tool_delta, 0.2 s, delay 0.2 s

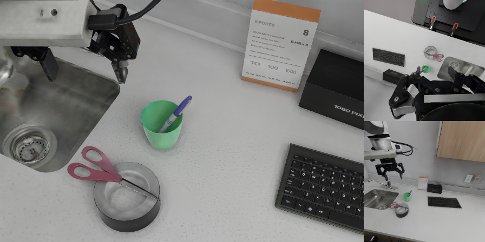R -115 447 392, 14 99 -3, -98 14 16, 87. Camera 789, 0 81 59, 100 0 0

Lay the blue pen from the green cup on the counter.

R487489512504499511500
